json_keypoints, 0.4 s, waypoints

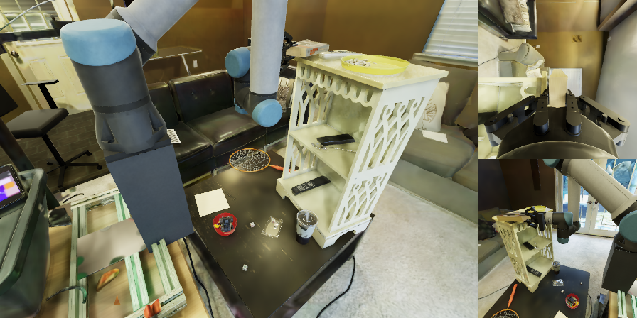R 596 128 771, 97 25 -1, 1 -1 100, 28. Camera -8 -514 907, 40 71 -58, 86 -51 -3
{"arm": {"points": [480.2, 97.9, 772.2, 596.2, 127.9, 747.2, 596.7, 127.6, 795.1]}}

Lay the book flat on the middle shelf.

{"arm": {"points": [334.0, 180.1, 776.6, 453.6, 171.4, 766.6, 453.6, 171.4, 786.6]}}
